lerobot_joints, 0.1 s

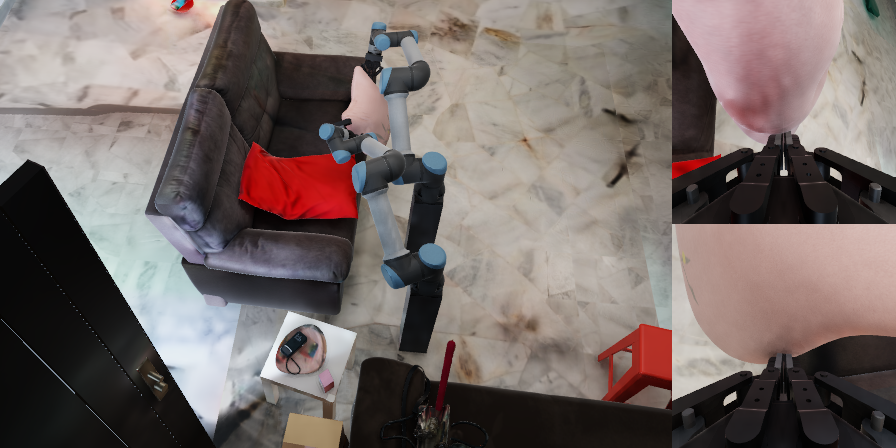R joints -257 -33 46 -82 -80 -168, 339 -938 664, 10 37 -92, 100 -4 9, 1. L joints -242 -35 67 -134 -135 19, 351 -486 665, -55 -46 -70, -81 8 59, 1. Camera 253 1661 3057, 6 -56 -82, -99 -10 0
{"right_j1.pos": -257.0, "right_j2.pos": -33.3, "right_j3.pos": 45.9, "right_j4.pos": -82.2, "right_j5.pos": -79.9, "right_j6.pos": -167.7, "right_grip.pos": 1, "left_j1.pos": -241.6, "left_j2.pos": -35.1, "left_j3.pos": 67.1, "left_j4.pos": -134.0, "left_j5.pos": -134.7, "left_j6.pos": 18.6, "left_grip.pos": 2}

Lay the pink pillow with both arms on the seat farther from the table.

{"right_j1.pos": -254.9, "right_j2.pos": -29.1, "right_j3.pos": 40.2, "right_j4.pos": -82.0, "right_j5.pos": -80.0, "right_j6.pos": -165.8, "right_grip.pos": 0, "left_j1.pos": -240.6, "left_j2.pos": -30.6, "left_j3.pos": 60.4, "left_j4.pos": -133.0, "left_j5.pos": -135.7, "left_j6.pos": 18.3, "left_grip.pos": 0}
